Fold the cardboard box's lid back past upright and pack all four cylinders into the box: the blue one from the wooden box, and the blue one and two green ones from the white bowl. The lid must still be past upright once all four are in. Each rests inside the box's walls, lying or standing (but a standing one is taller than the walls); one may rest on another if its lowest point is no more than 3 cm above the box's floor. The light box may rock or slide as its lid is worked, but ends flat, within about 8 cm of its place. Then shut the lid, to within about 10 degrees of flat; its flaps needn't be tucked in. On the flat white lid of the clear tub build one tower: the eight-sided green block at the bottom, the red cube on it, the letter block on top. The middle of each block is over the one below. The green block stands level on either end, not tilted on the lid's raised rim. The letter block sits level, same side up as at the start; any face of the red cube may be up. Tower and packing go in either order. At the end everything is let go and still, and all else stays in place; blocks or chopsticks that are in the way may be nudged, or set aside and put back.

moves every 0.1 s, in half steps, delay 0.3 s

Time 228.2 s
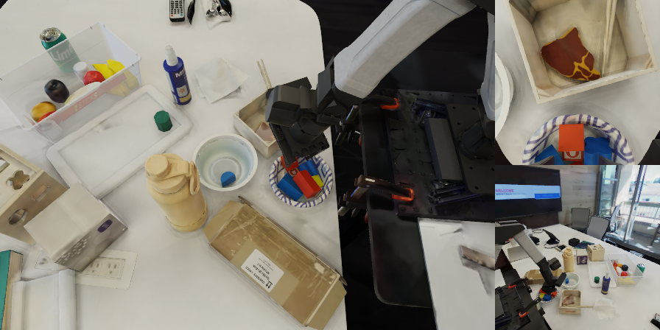C563 R532666338483596521591508540050

R476508513506496503500
R468496513507496507500
R468496513507496507500
R469496511507496507500
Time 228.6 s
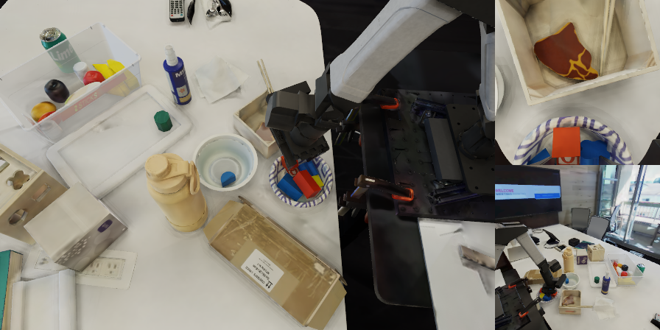C563 R533669338484596521591506541050

R469496511507496507500
R469498511507496507500
R470498513506496506500
R472498511506496506500
R479500510504498504500
R493504507
R501508504
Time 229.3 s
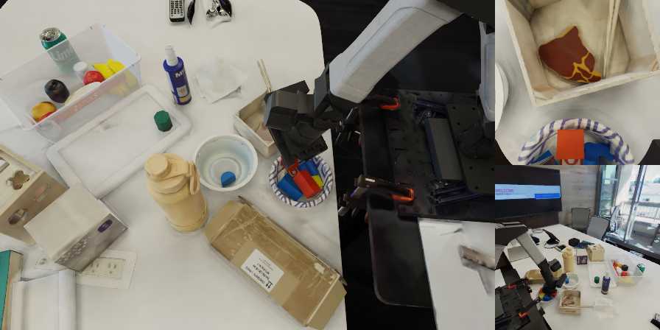C563 R530669339482596522591507542050

R503508503
R504506501
hold
hold
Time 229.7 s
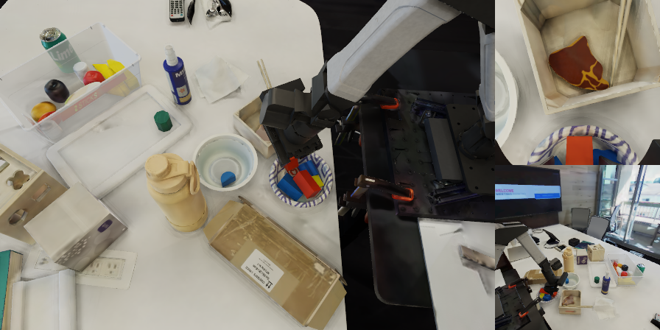C563 R528668340480595524590508543050

hold
R503510500
R506516500500500497500
R510520501
R510518501501500496500
R507512501
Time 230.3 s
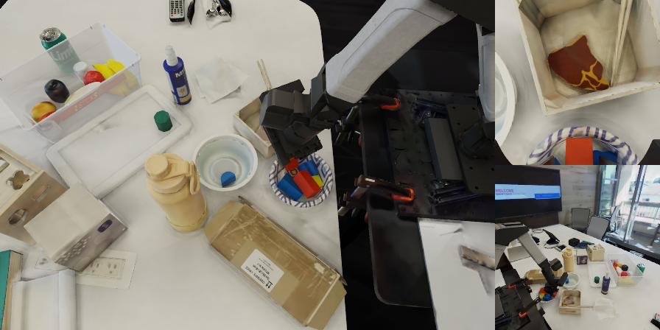C563 R528669340481595524590508543050

R500504503
R493498504503500503500
R490496504
R492496503
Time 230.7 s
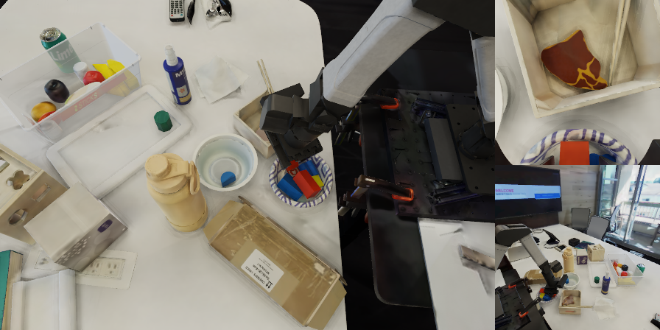C563 R529672340482595524590506543050

R496498501
hold
hold
hold
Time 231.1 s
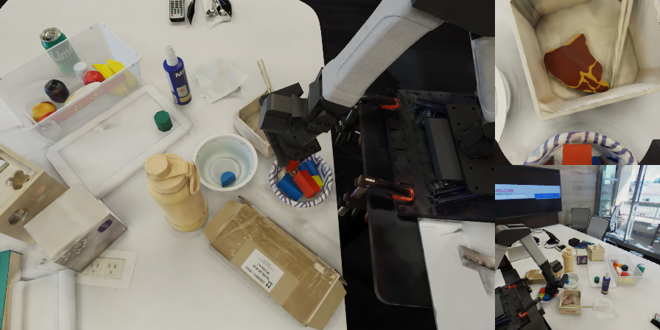C563 R528672340481595525590507543050

R501500501501500501466
R500500500501500501466
R503500500500500500480
R506500500499500499490
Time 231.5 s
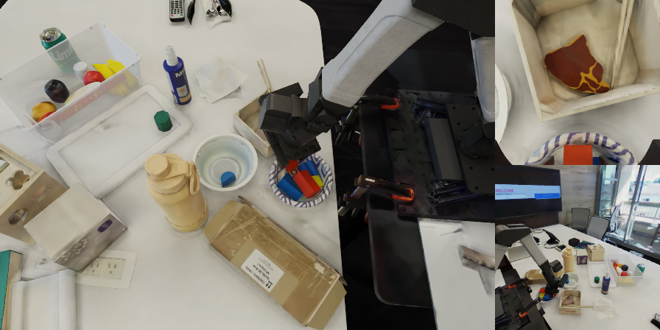C563 R528672341481595525590507543043

R504500499499500499490
R504500499499500499490
R493468499500500506490
R480436500500500511490
R486422500500500508490
R489416500500500508490
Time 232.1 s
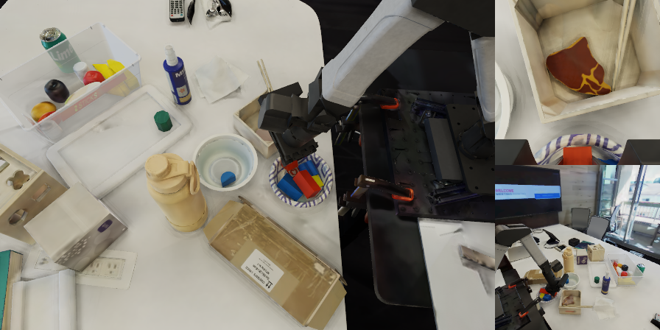C563 R528672341480595525590507543026

R497430500500500503490
R500442500499500499490
R463454511503492506490
R419458524507484516490
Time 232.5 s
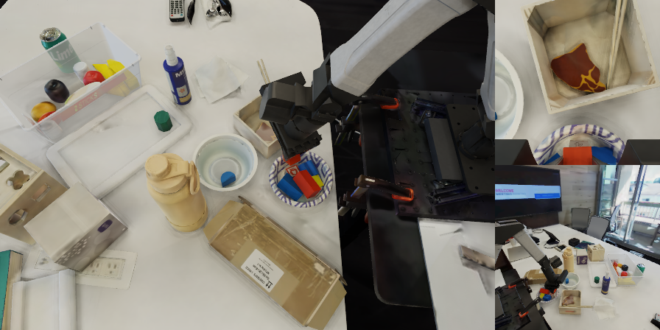C563 R528663341481595525590507543026

R397462533510478521490
R427476529509482514490
R442492533510482507490
R439498536513480504490
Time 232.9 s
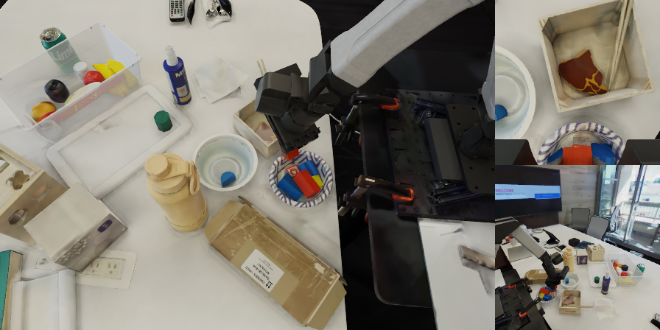C563 R523657342478594526588507547026

R420494541514476508490
R435490534511482508490
R435488534511480508490
R429490537511480508490
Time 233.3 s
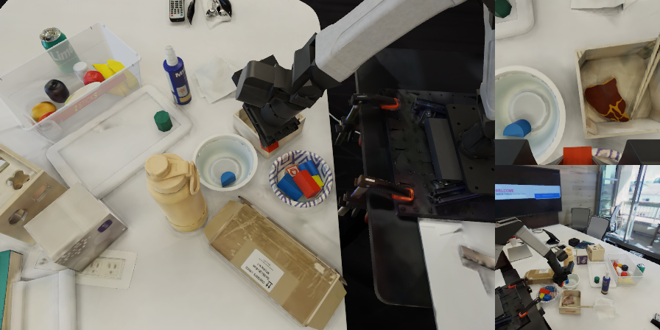C563 R512656346471592527582509557026

R417492541513476510490
R436490533510482507490
R438490531510480507490
R429492531509478508490
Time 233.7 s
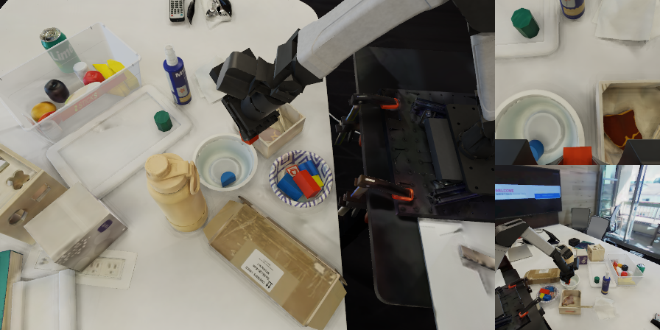C563 R501655351463588529575510565026

R415492537510474510490
R438494529506480508490
R438492529509478508490
R429492529509476508490
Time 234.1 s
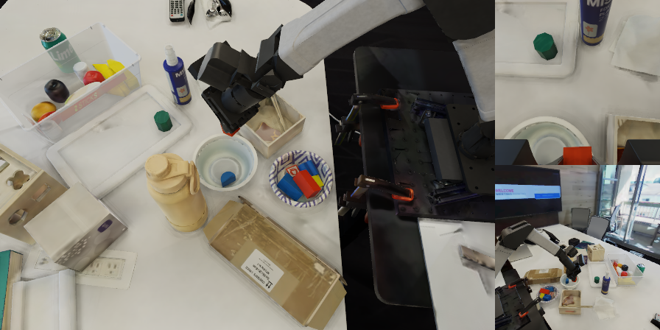C563 R489654356457585530568509573026

R414492533510474510490
R436494527506480508490
R439494527507478507490
R432494531509476508490
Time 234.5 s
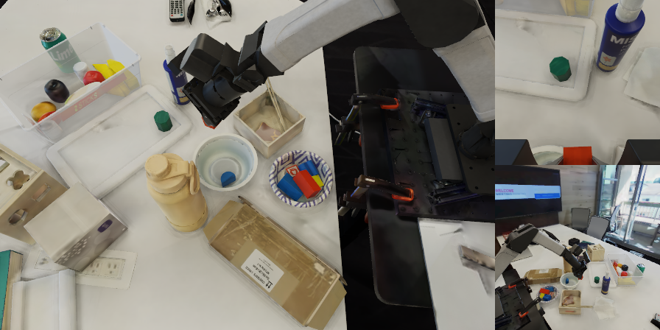C563 R478652360449581529559508580026

R418494534510472510490
R444498526507478507490
R445502527509478506490
R438506526509476506490
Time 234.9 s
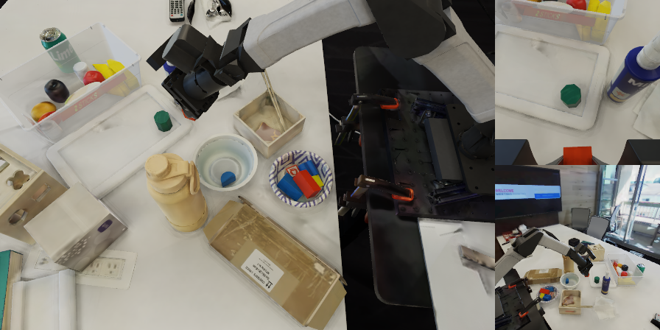C563 R466651365442577528550506586026

R432506529507474507490
R448506524506478506490
R462518519504486507490
R473526513503492508490
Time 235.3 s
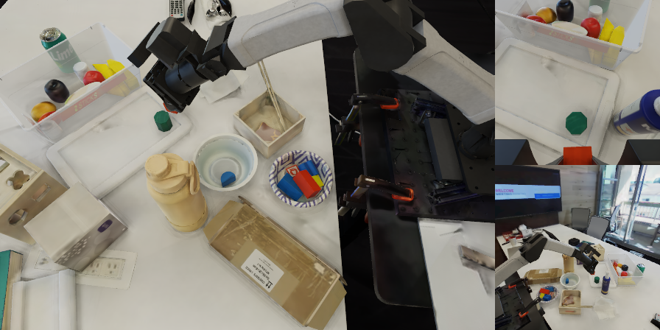C563 R455650369436572525540503592026

R479532507501494507490
R483530506500496506490
R483524506500496506490
R482516507500498508490
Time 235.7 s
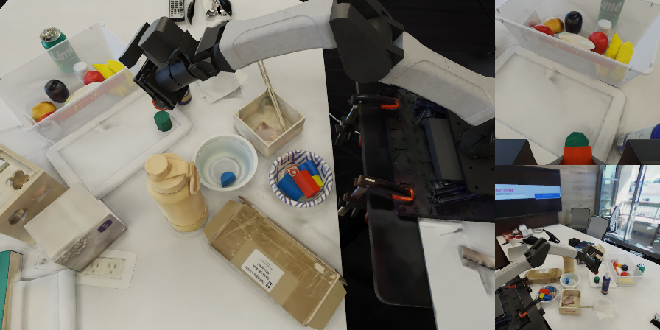C563 R449653372431569523534502594026

R482512507500498508490
R483512509500498508490
R484514507499498507490
R489514506
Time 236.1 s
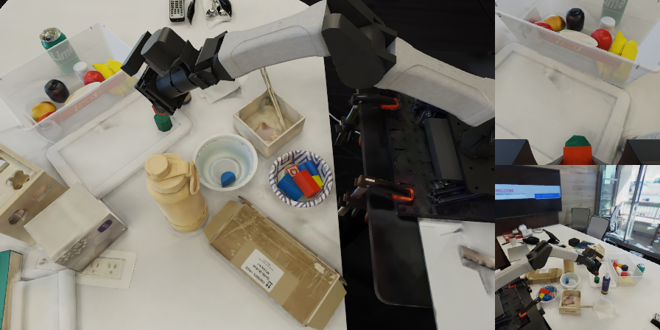C563 R447657372430567523533502594026

R492508506
R493502507
R493498507
R493498507
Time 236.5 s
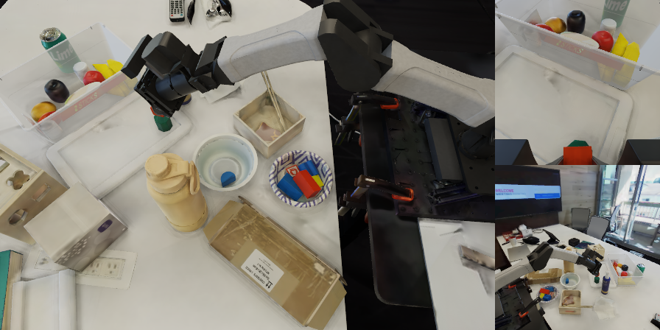C563 R446659373428566523533502595026

R493498507
R494500506
R496502504
R499504501
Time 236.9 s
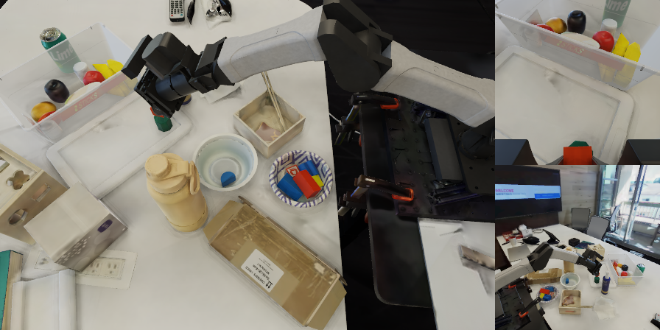C563 R445659373428565523532502595026

R501504499
hold
hold
hold
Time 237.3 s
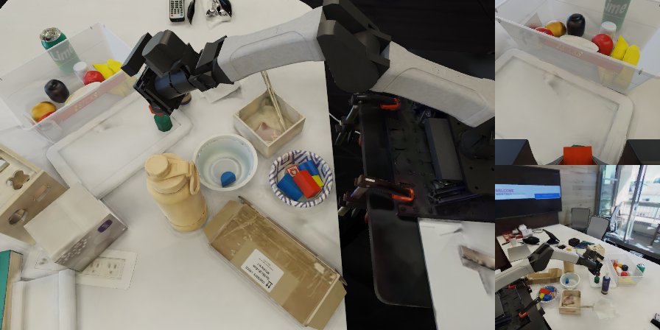C563 R444659374427565522532503595026

R500506500
R497512500501500501490
R496518501503500503490
R494520503501500504490
R499518501
R503520500
R506520500500502497490
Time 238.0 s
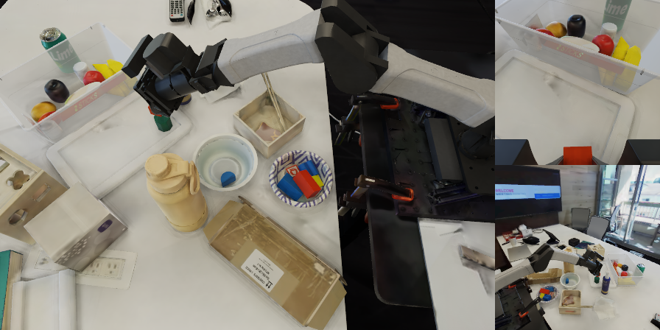C563 R443660374426563523532503595026

R507520499
R510524499500502494490
R508522497
R510524499
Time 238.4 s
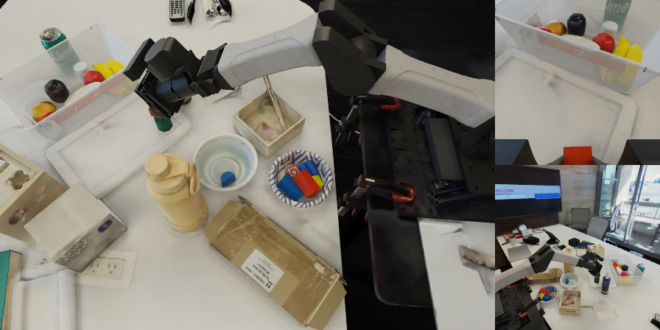C563 R443662374425563523532504595026

R508522497
R508520497
R508522497500500494490
R516530496499500493490
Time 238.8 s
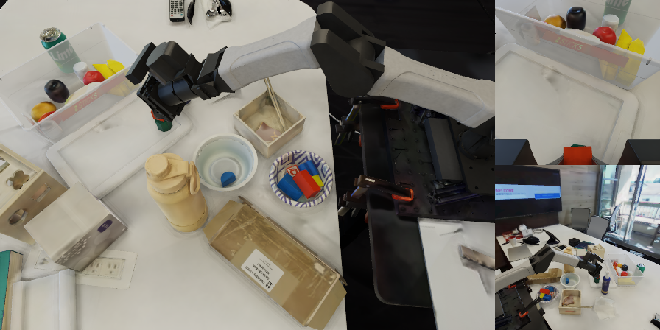C563 R444665374426564523532503595026

R516534496500500492490
R516530496499500493490
R516532496500500492490
R518536496500500492490
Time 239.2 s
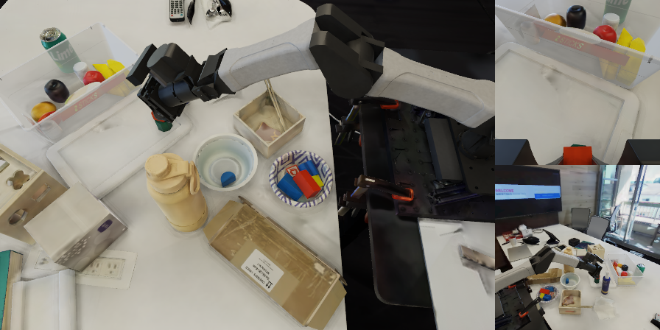C563 R444666374426563523532503595026

R520542497499502490490
R520542497499502490490
R500500500500500500490
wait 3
R500502500500500500529
R501502501500500500529
R501502501500500500520
hold
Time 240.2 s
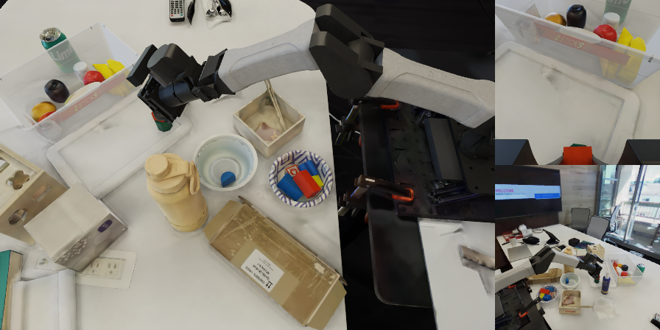C563 R444666374426563522532503595029

hold
hold
R503504500
R503504500
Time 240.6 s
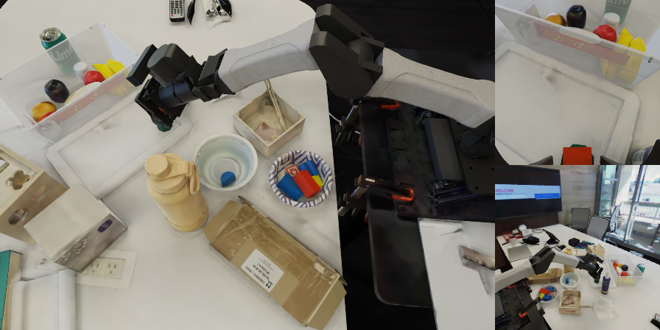C563 R444666374426563523532503595053

R489456503503500506500
R477410506504500513500
R477380506504500516500
R477350506504500518500
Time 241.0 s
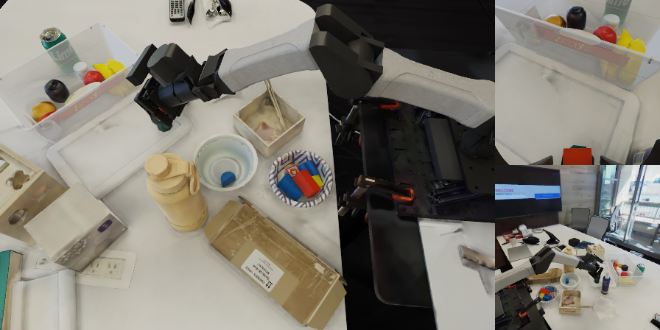C563 R444665374426563523532503595053

R477356506504500518500
R507384493499508510500
R544426479492514497500
R564458470487520490500
R568466466484524490500
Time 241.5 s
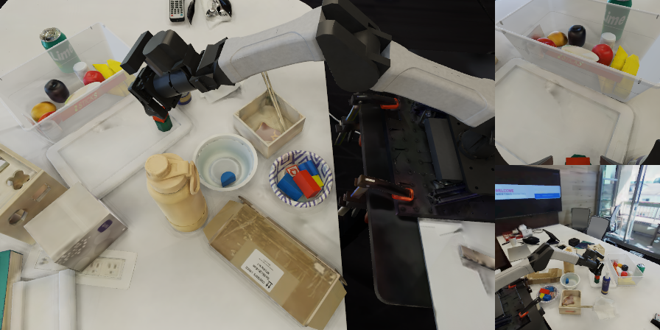C563 R442655374423559523531504595053

R569460462484528493500
R562448457486526494500
R559442455484526496500
R561442456484528496500
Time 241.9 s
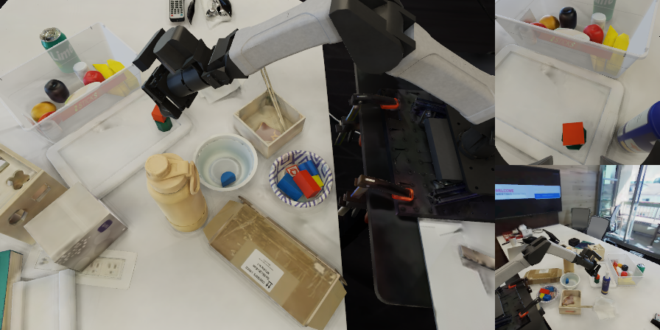C563 R455656372431568525539506592053

R562448460486528494500
R565456460486528494489
R566460459484528493489
R566460459486528492500
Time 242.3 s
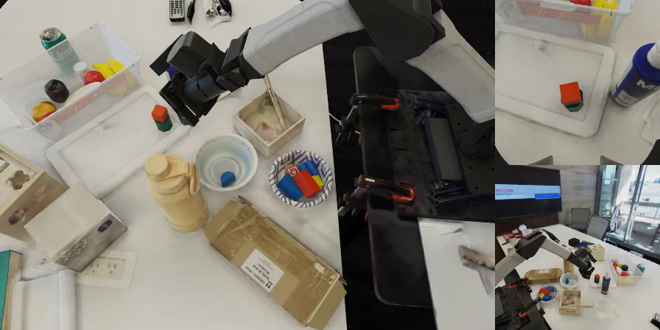C563 R468656365441576526550510586053

R563460459486528494500
R563460459487528496500
R563460459486528494500
R565464457487528493500
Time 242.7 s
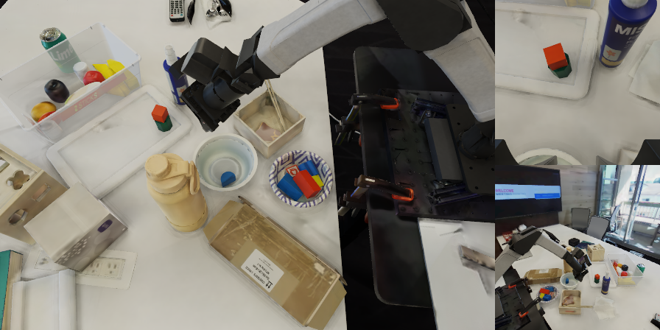C563 R481658360452584525561511579042

R565466457487528493500
R563468459487528493500
R565470457487528493500
R566470459486528494500
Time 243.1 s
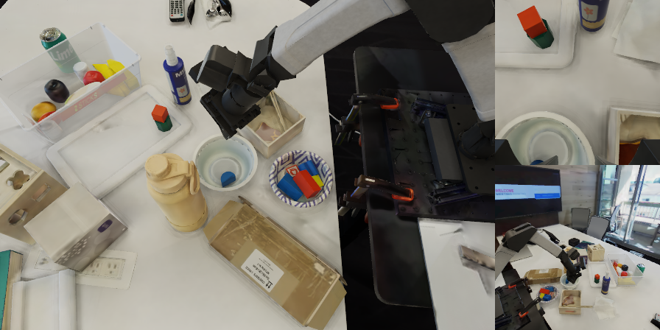C563 R494658354463590524571510570041

R565470457486526494500
R565472455484526493500
R563474453484526493500
R561476453486524494500
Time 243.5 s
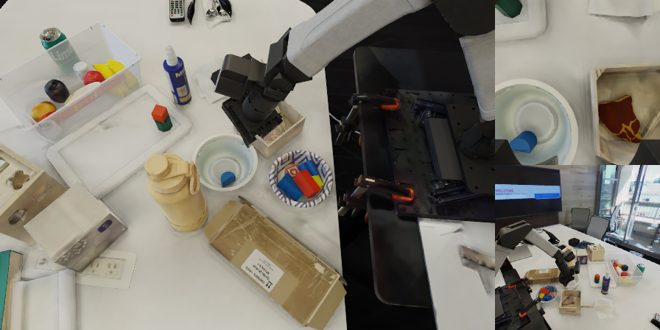C563 R506659349474594521579508561041

R539474463489518500500
R531474466489516500500
R527474470492516500500
R528474472492514500500
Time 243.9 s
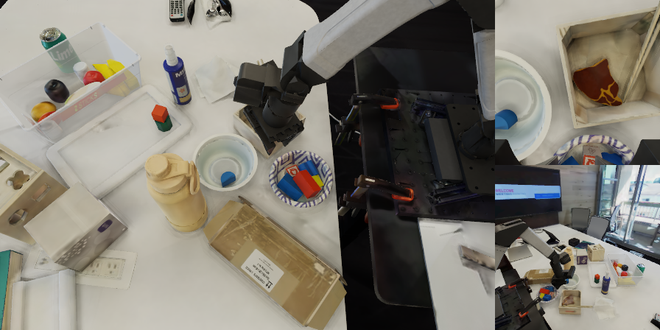C563 R520659343486597517587504550041

R524476473493512501500
R520474474494510500500
R517474477496508501500
R513474479496508501500
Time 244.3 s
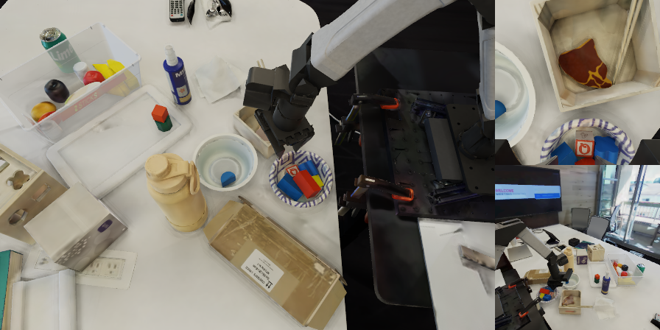C563 R526660340490599514590503544041

R514476480496508501500
R514476480496506501500
R513476482497506503500
R507474484499504504500
